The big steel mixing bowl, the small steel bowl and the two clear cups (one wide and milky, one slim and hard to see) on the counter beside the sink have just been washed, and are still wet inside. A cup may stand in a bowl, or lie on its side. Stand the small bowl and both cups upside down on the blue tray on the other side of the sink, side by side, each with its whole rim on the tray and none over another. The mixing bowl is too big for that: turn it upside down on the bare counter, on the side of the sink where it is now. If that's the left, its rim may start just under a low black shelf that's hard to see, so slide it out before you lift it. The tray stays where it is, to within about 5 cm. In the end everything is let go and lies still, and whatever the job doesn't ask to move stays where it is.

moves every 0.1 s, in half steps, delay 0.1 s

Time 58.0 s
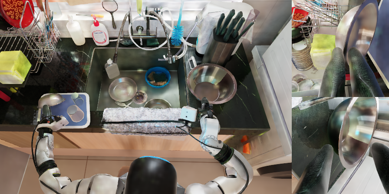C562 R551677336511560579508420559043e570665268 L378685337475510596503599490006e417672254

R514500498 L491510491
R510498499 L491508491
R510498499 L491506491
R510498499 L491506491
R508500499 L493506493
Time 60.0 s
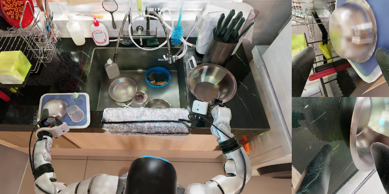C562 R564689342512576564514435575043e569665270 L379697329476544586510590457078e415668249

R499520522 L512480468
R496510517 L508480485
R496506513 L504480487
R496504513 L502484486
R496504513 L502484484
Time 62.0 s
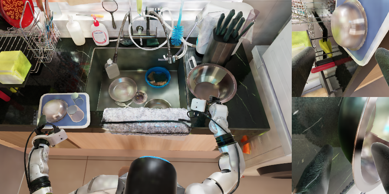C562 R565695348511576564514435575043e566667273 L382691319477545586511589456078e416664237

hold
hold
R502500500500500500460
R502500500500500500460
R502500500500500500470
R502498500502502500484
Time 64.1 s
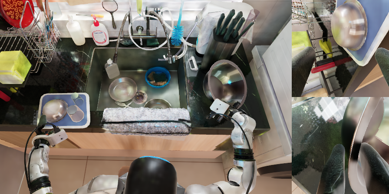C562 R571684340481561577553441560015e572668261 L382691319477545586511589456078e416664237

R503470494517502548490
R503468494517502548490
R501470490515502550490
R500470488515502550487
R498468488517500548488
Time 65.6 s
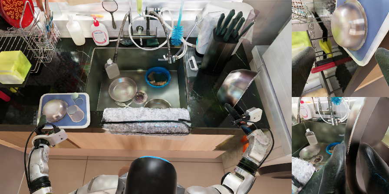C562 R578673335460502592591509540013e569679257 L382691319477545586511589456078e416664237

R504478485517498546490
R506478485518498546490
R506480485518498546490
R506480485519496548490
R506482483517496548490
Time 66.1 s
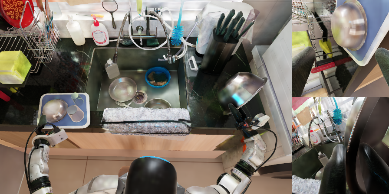C562 R581672333466481592585537538013e566683257 L382691319477545586511589456078e416664237

R508482483517494546490
R507484481517494546490
R507484481517494546490
R507486479517494546490
R509488479515494546490
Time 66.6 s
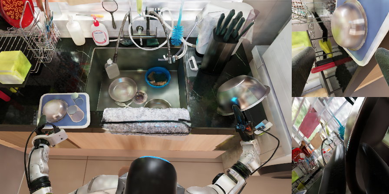C562 R585671330479464591566563541013e563687257 L382691319477545586511589456078e416664237

R509490479515492546490
R509492477515492546490
R509494477515492546490
R509496475513492547490
R511496474513492547490
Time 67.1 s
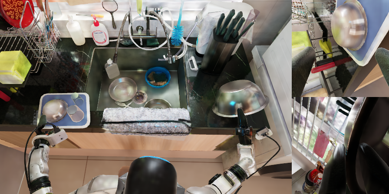C562 R589673327493455589540580544013e560690256 L382691319477545586511589456078e416664237

R511498474515492546490
R511500474518492546490
R507506479517494536490
R504510483515494524490
R498508486512494514490
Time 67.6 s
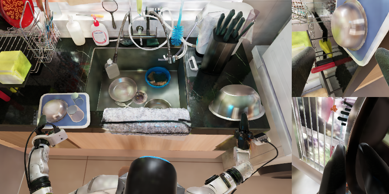C562 R592677324505451587516586548013e558692256 L382691319477545586511589456078e416664237

R496506488512494512490
R495506491509496509490
R495508493507496509490
R495510493507496509490
R493512495505494509490
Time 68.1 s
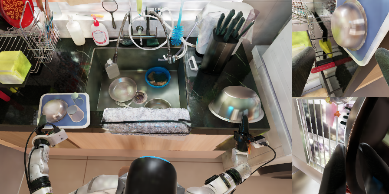C562 R594679322510447584509585552013e558692256 L382691319477545586511589456078e416664237

R494508497505494505490
R492504499502494502490
R490502499
R488500500
R488500500
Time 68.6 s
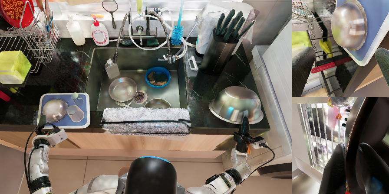C562 R594680321512446583506584554013e558692256 L382691319477545586511589456078e416664237

R488500500
R492500499
R496500499
hold
hold
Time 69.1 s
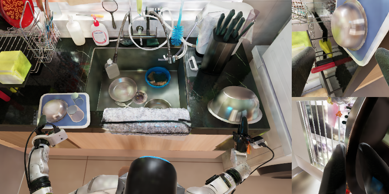C562 R593680322509446584506584554013e558692256 L382691319477545586511589456078e416664237

hold
hold
R498504484492502503540
R496512468484502504540
R496528460478502503540
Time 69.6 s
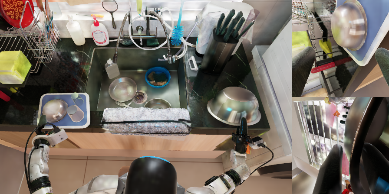C562 R592682320509450586504587550030e557693254 L382691319477545586511589456078e416664237

R499536462474502502537
R499552476474502504524
R500558488478502503511
R504554497482502500500
R502560502480500501500
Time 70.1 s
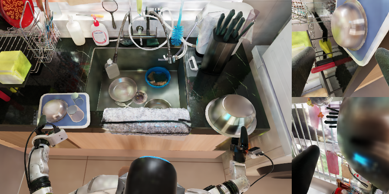C562 R591692314511467594502594533077e554697247 L382691319477545586511589456078e416664237

R502552500486502500500
R504546497490502499500
R500540484494502499500
R500534470
R495528452
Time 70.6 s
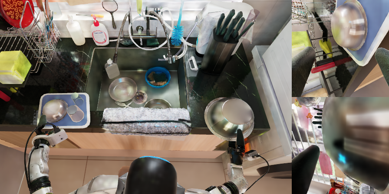C562 R591702313511474596501597526078e555696245 L382691319477545586511589456078e416664237

R494522440
R492512426
R493502420
R497496438
R513458478492502501500
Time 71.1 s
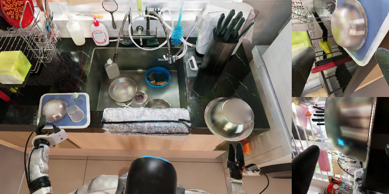C562 R589706299511477597502597523078e553697237 L382691319477545586511589456078e416664237

R528426510478502503500
R523428537480502503500
R514450555490502499500
R508484543494504501500
R505500548494504501500
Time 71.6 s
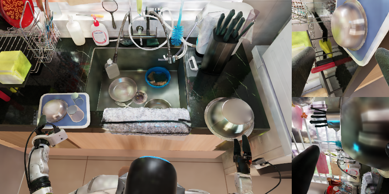C562 R592695307510486599501599514078e553698241 L382691319477545586511589456078e416664237

R502506558
R499508569e498498557
R497520569494502501500e499496555
R499520563494502501500
R500520559494502501500
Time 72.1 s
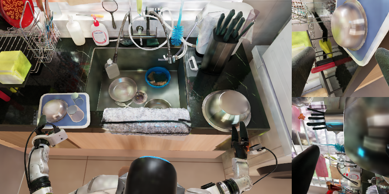C562 R592693319511485598500599515078e553697250 L382691319477545586511589456078e416664237

R498516557494502501500
R498514555
R496508515
R495502477
R496496468
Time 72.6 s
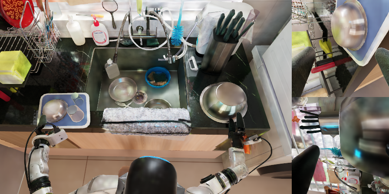C562 R591696327512489599500599511078e553696255 L382691319477545586511589456078e416664237

R500462454506500497500
R504442439509500495500
R503450449509500495500
R501470476508500497500
R499494494
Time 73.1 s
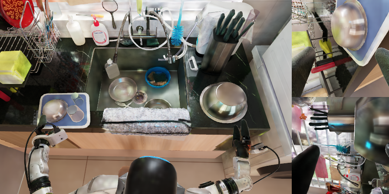C562 R591688318511485598503599515078e551698251 L382691319477545586511589456078e416664237

hold
hold
hold
hold
hold
hold
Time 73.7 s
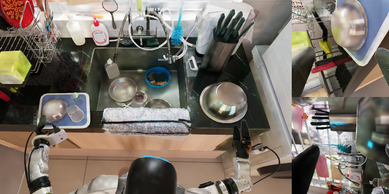C562 R591688318511484598503599516078e551698251 L382691319477545586511589456078e416664237

hold
hold
hold
hold
hold
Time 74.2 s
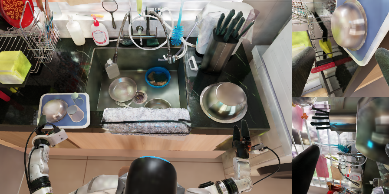C562 R591688318511484598503599516078e551698251 L382691319477545586511589456078e416664237

hold
hold
hold
hold
hold
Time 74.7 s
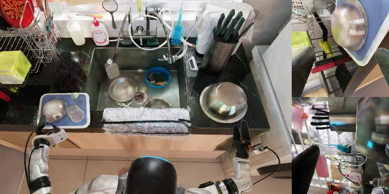C562 R591688318511484598503599516078e551698251 L382691319477545586511589456078e416664237

done
